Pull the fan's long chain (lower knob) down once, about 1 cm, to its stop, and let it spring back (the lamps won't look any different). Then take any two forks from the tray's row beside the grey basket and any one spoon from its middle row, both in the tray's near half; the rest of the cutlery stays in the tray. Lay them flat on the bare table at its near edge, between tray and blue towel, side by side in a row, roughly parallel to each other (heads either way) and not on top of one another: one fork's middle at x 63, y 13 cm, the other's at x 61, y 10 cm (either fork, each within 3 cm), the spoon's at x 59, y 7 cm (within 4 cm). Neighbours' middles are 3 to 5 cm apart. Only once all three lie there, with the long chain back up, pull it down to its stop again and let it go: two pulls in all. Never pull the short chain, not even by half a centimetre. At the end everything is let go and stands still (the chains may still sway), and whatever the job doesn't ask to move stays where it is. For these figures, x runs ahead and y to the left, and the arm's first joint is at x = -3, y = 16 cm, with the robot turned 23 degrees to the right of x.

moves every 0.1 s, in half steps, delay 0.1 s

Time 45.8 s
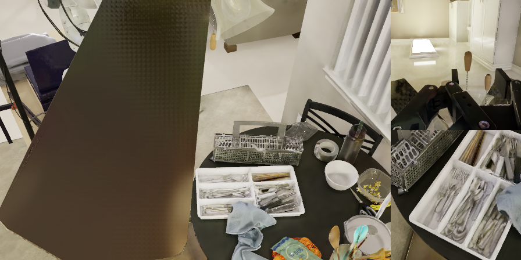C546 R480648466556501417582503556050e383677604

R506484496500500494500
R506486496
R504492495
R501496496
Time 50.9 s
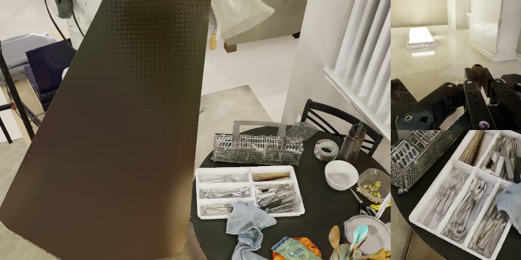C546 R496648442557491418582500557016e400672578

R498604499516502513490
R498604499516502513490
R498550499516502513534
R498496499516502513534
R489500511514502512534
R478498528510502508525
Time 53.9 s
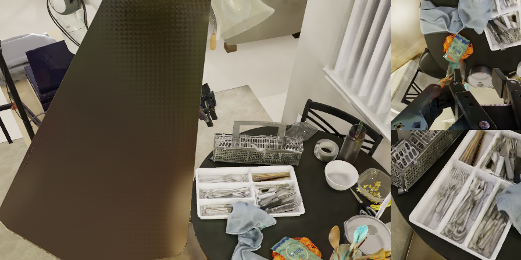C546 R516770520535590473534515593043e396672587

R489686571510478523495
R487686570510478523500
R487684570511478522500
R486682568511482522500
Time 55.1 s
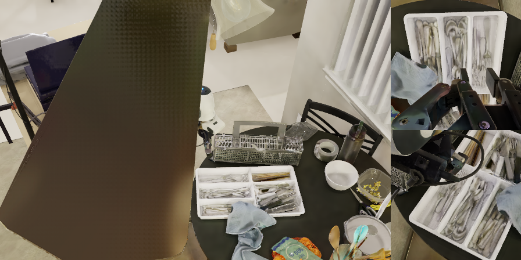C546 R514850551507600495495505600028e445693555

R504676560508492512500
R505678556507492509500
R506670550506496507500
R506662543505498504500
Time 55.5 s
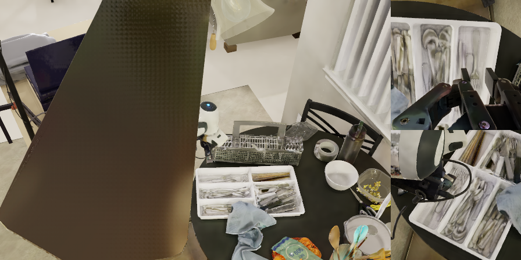C546 R514877559501600499488501599026e462713554

R507636535
R508612529
R507574520
R507544514
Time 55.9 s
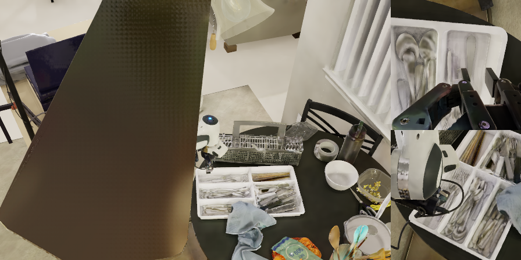C546 R515897563499600500486500599026e472730557

R505514509501506498500
R502496505501506498500
R500488506503506499500
R495484507503506499500
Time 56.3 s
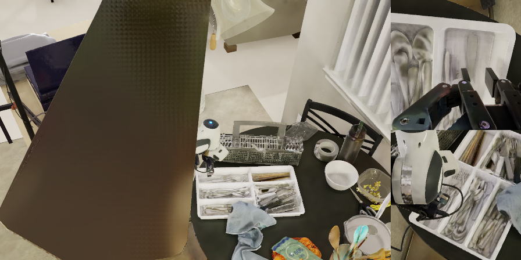C546 R516901563500600499486501599026e474735558

R493486508502506501500
R493486508502506501500
R493486508502506501500
R493486508
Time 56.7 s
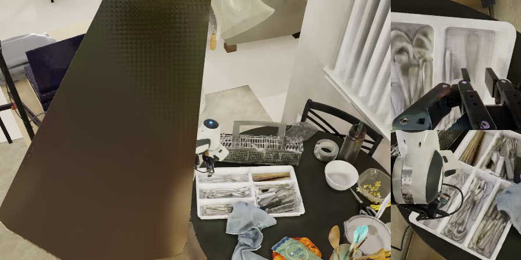C546 R516901564500600499488501599026e474735558

R493486508
R491486505
R490488503
R494490500
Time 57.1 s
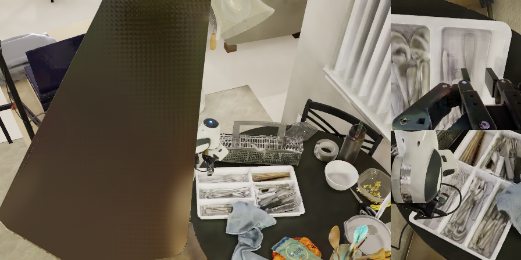C546 R516900565500600500489500599026e473734558

R496494499
hold
hold
hold
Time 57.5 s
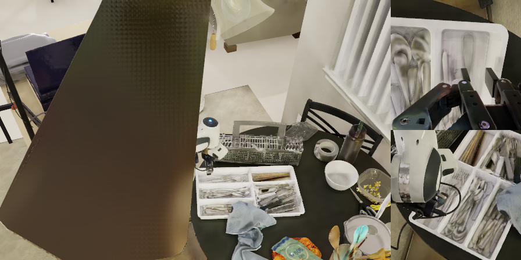C546 R515899564500600500489500599026e473733558

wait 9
R497514497500496500500
R495526496500494500500
R494546493500492500500
R497564492500492500500
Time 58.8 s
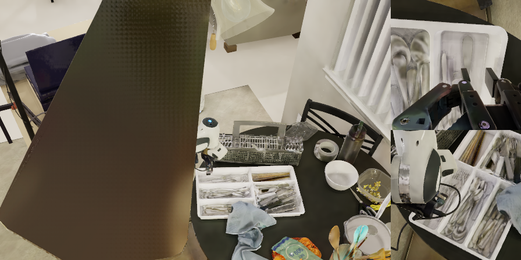C546 R514900565499600500488500599026e473735558

R504570491
R511570494
R515560495
R517548496500498494500
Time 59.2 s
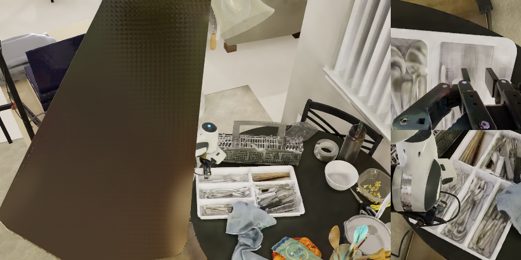C546 R512908564497600500486499599026e474741557

R517536494500498494500
R516530493
R516524493
R515524495
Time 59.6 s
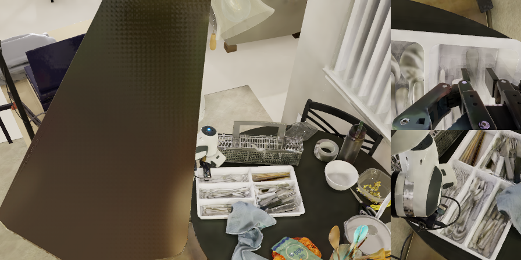C546 R513912564498600501487499599026e475745557

R513522494
R512522496
R510520496
R512518496
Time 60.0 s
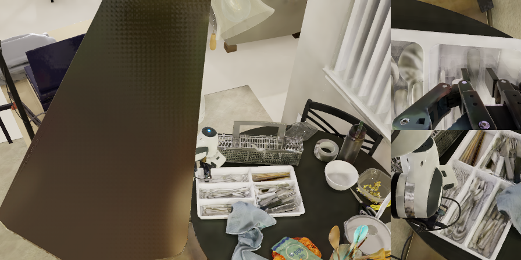C546 R513913564498600501487499599026e475746557

R512516496
R512514496
R510514496
R510514496
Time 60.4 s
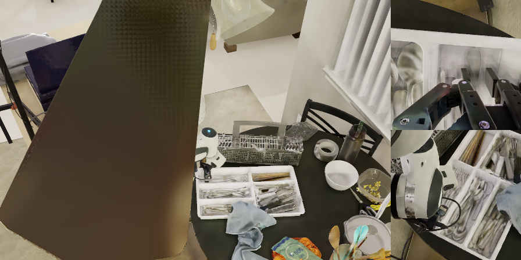C546 R513914564499600501486499599026e475747557

R508514497
R505512498
R503512499
R502512501
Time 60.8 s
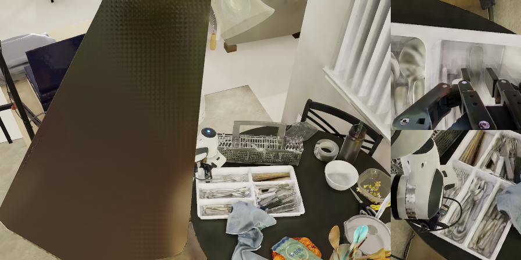C546 R514914564500600501485499599026e475747557

R502512501
R500512500
R500512500
R500510500499502502474
R500508500499502502474
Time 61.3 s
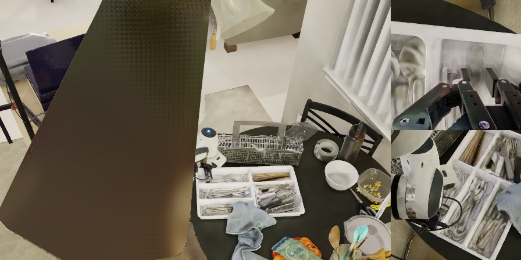C546 R514914564500600501485500599026e475747558

R500508500499502502475
R495508507499502502487
R495506507499502502487
R495502507499502502487
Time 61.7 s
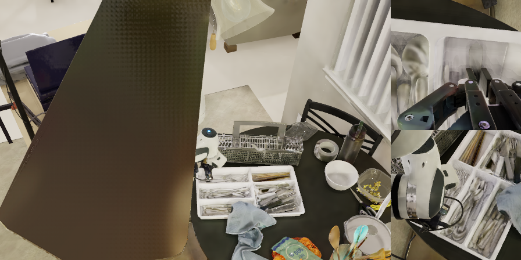C546 R515914563501600500485500599013e475747558

R495484507
R495468507
R495418507
R496368505
R496338477501516503490
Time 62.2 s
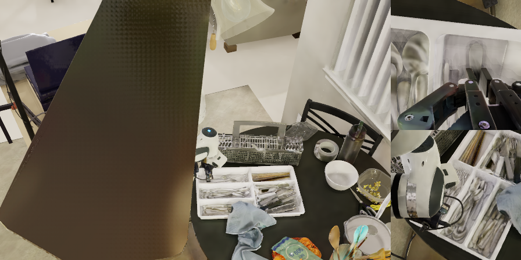C546 R517911563502600500484500599013e474743557

R488326450500532504490
R481362413501552507490
R475404391503566508490
R477444385503572508490
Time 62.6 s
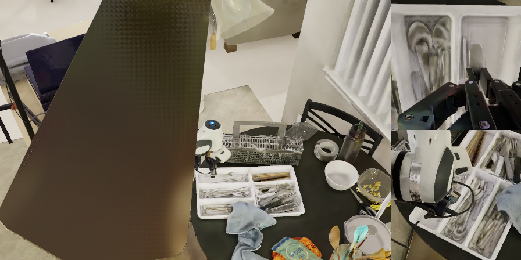C546 R521892551503600498501502600013e470730552

R483470387506576507490
R491480393506576507490
R504482394505576504490
R513484393505576504490
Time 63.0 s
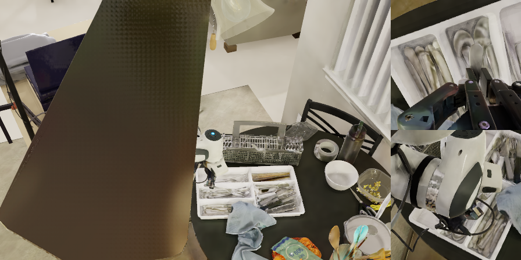C546 R519890532502600498536501593013e465728542

R517488395505576504490
R517492393506578502490
R520494392506578502490
R521504390506578502490
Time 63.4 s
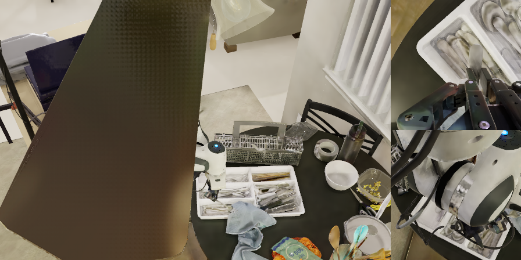C546 R522889513501600497566501575013e462730535

R521510388507576503490
R521550401508568501490
R521588411506558500490
R516610444506542500490
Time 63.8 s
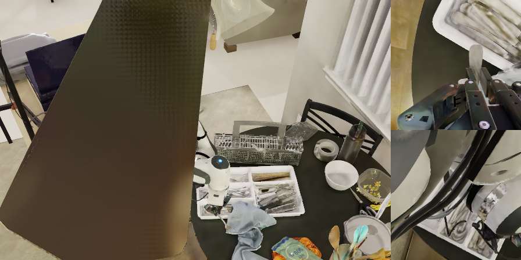C546 R524893495501600498586501550013e461739530

R512618470506528500490
R513592490506518502490
R514562497504512501490
R514532497504512501490
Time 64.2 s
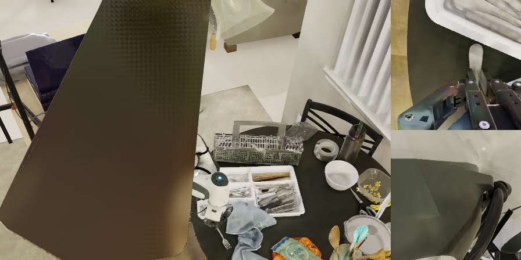C546 R523911492500600498590500544013e461754528

R513514499504510501490
R511504500504510501490
R509500504506510502490
R506498507506510502490
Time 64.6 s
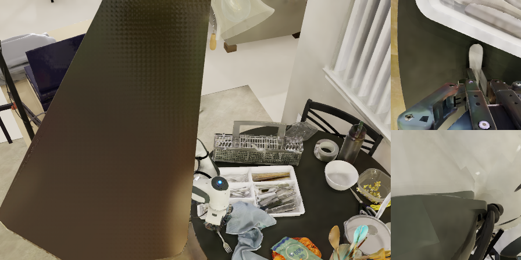C546 R525914490501600498590500543013e461759528

R505494509506510502490
R505492509506510502490
R503492508506510502490
R503492510506510502490
R503492510506510502490
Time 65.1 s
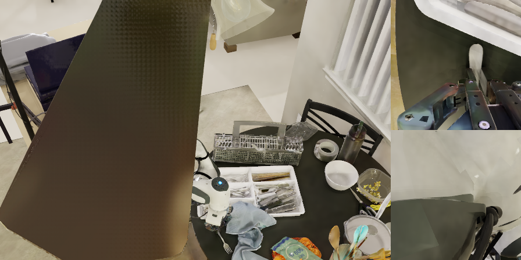C546 R525914490501600498591500543013e461760528

R503492508506508502490
R504492506503504503490
R503492503
R499494502
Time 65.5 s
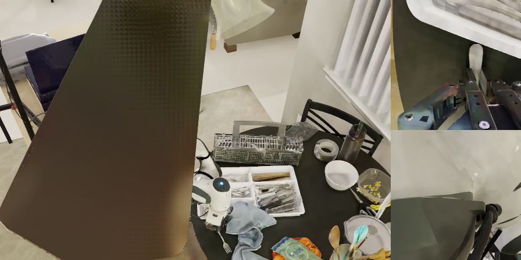C546 R525914491500600500592500540013e461760528

R497496501
R496496500
R496496499
R496496499
R496496499
R496496499
R496496499
R496496499
R496498500
R496498500
R495500502
R497500503
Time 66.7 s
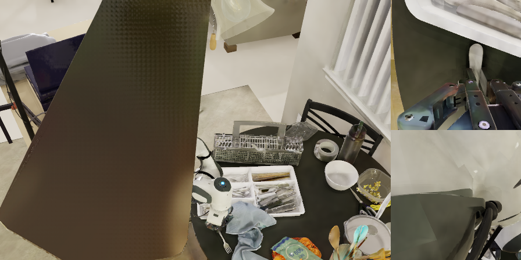C546 R526913491500600500592500540013e461760529

R497500503
hold
hold
R500498500501500498514
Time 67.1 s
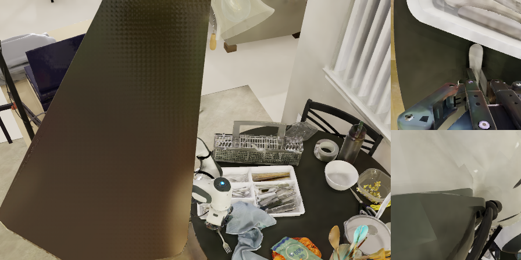C546 R525913492499600500592501540013e461759529

R502498501501500498511
R503486499501500498511
R503472499
R502434501
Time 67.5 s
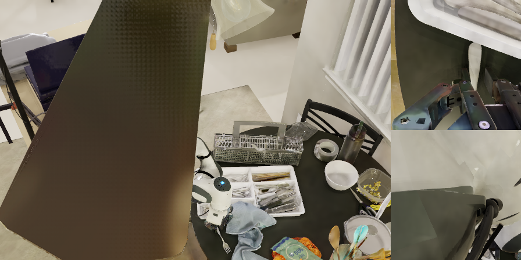C546 R525912491499600500592501540024e461757529

R500398504501498498500
R503378536501478498500
R507370568500460500500
R509406601502440501500
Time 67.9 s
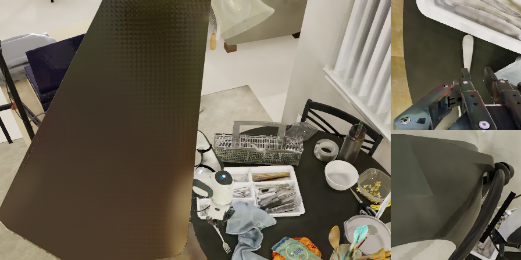C546 R527898493500600500589500546024e462746530

R511444618500430500500
R513480624500424500500
R517502619499422497500
R524510613497420497494
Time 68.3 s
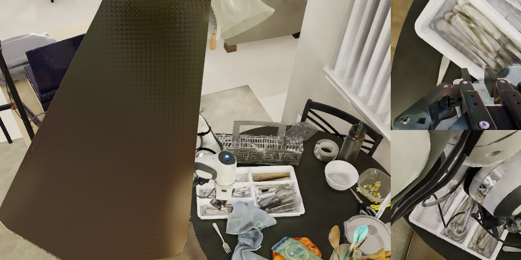C546 R529890512498600501568500573024e463734535

R530508609498420495494
R533504606498420495493
R535502607498420495500
R536500609498418495500
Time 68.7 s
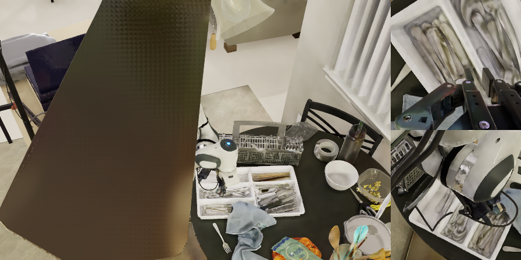C546 R532892530498600501535500594017e466734540

R536502614500418496500
R540508622500428496500
R539516628500436496500
R536524614497454497500
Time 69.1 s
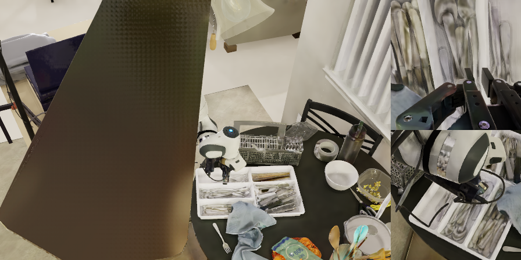C546 R536891549499600501499499600017e469734547

R533532600497468497500
R529534568499480497500
R529534540499488497500
R529530509498494495500
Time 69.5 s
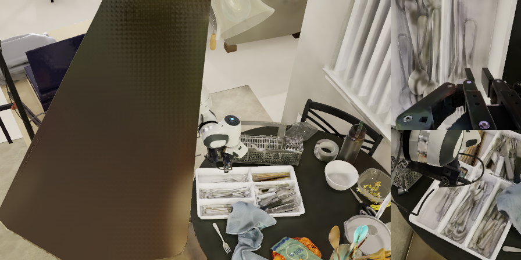C546 R537893564498600501487499599017e472734553

R529526497498496495500
R527524492498496495500
R529522492498496495500
R528522494498496495500
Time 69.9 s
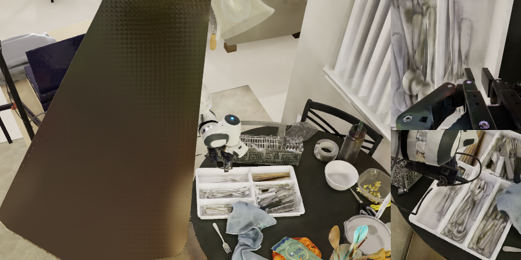C546 R537893564498600501487499599017e473736554

R528522494498496495500
R526520495
R523514496
R519506497
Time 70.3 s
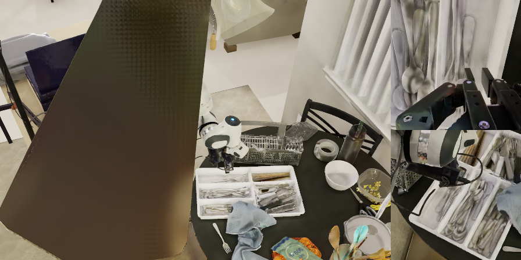C546 R539896563499600500484500599017e473738554

R512498498
R506494502
R501492503
R496494505
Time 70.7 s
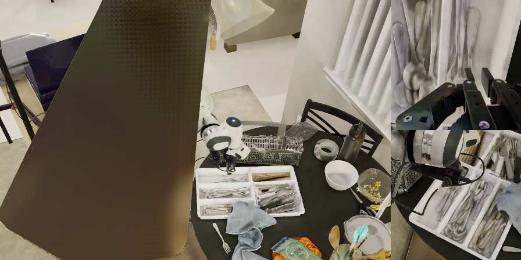C546 R541897563500600500485500599017e473740554

R495494502
R495494502
R496494500
R496494500
R494494500
R494494500
R494494500
R494494500
R496496500
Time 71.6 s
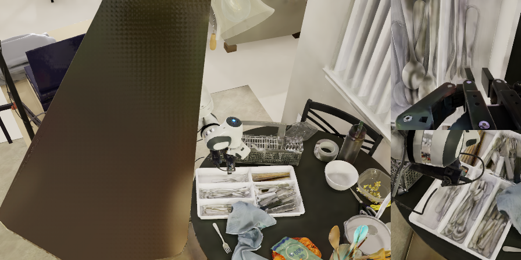C546 R541897563500600500485500599017e473740554

R496496500
hold
hold
hold
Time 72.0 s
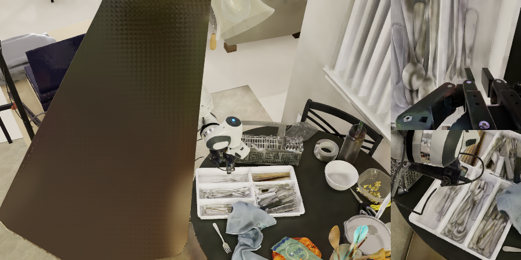C546 R540896563500600500485500599017e473739553

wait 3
R509514499
R517526500500502500500
R520548499
R523570501
R523584501
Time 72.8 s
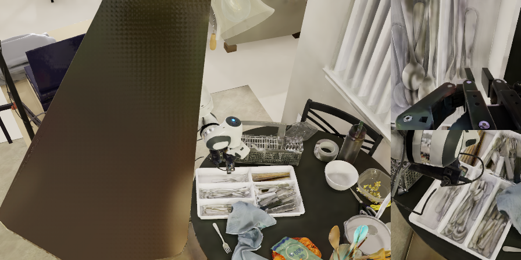C546 R540899563500600500486500599017e473742553

R522588500
R522578500
R522564500
R522548500
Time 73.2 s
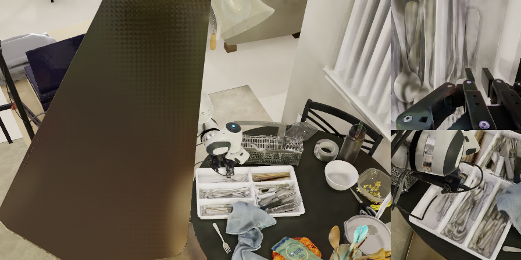C546 R540906563499600501487499599017e474748553

R522538500
R520530499
R518526499
R515524500
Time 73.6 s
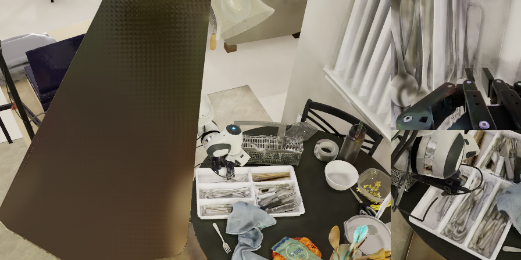C546 R541908563500600501487499599017e474751554

R515522500
R513520499
R512514498
R508508497
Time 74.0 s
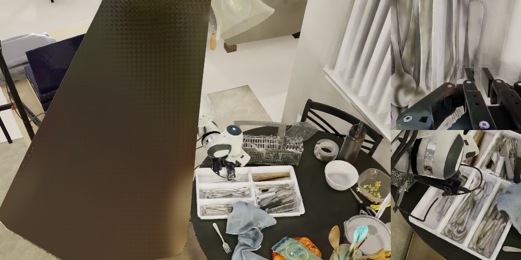C546 R543911563500600500486500599017e475754555

R503504499
hold
hold
R498494499
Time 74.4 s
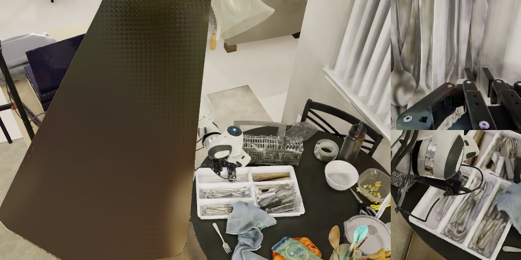C546 R543912563501600500486500599017e475755555

R498494499
R498494499
R498494499
R498494499
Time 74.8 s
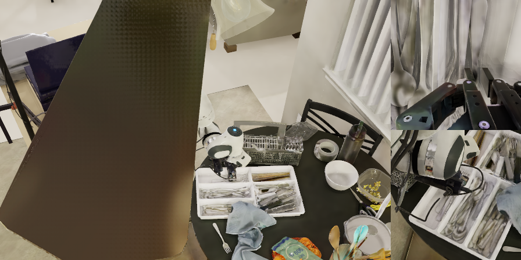C546 R543912563500600500486500599017e475755555

R497494501
R497494501
R497494501
R497494501
R497496501
R497496501
R497498503
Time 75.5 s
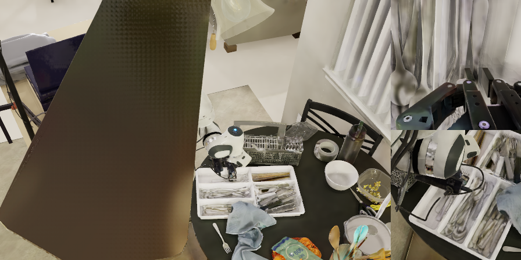C546 R543911563500600500486500599017e475755555

R497498503
R497498503
R497498503
R497498503500500500483
R495500502500500500483
R497500501500500500484
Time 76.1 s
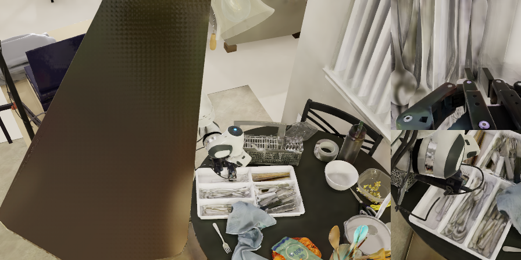C546 R543911563500600500486500599006e475755555

R498500499500500500494
R500496500500500500494
R500492500500500500494
R501472498
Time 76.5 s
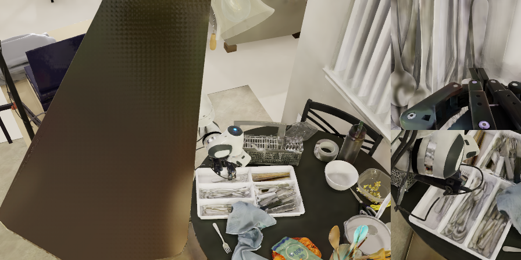C546 R543911563500600500486500599006e475753555

R503452499
R501424498
R498404499
R494404498
